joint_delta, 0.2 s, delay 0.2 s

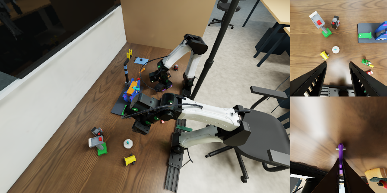R joints 23 92 42 -57 8 -30, 159 -208 15, -21 -25 -95, 80 -60 -2, 7. L joints 5 57 62 -65 0 6, 236 273 227, 51 5 -86, 0 -100 -6, 52. Camera 117 508 782, 19 -59 -79, -95 -31 0

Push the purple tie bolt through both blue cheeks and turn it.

R491470528443511499493 L500500500500500500501
